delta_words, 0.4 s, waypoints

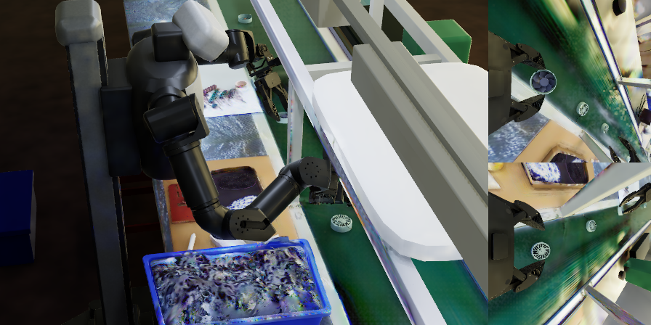R 272 1467 1954, 19 77 61, 98 -7 -21, 80. L 144 1482 2495, 43 80 -43, -59 -11 -80, 65. Camera 1543, 0 56 83, 100 0 0

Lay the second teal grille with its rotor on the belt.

R left 63 up 54 near 10 tipaway 16 ccw 13 tipright 12 open 1 L left 21 up 43 near 99 tipnear 16 cw 3 tipright 3 close 12
